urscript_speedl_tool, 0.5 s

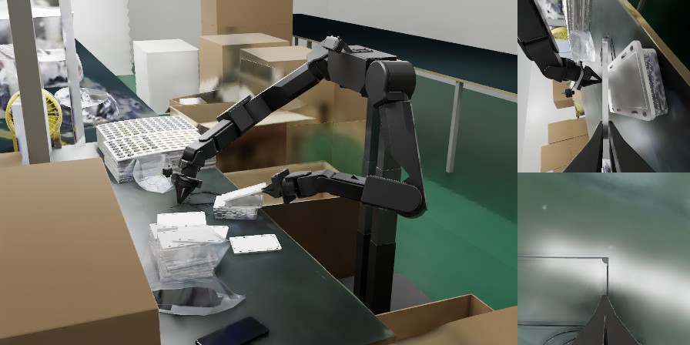R -276 816 1948, -31 91 -29, -67 1 75, 0. L 21 729 1834, -78 32 54, 28 95 -17, 5. Camera 836, 0 34 94, 100 0 0

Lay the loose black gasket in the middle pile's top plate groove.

speedl(in_tool([-0.004, -0.001, 0.003, 0.00, 0.00, 0.00]), a=5) # right
rq_move(255) # right
speedl(in_tool([-0.102, 0.029, -0.088, -0.02, -0.12, -0.03]), a=5) # left
rq_move(253) # left
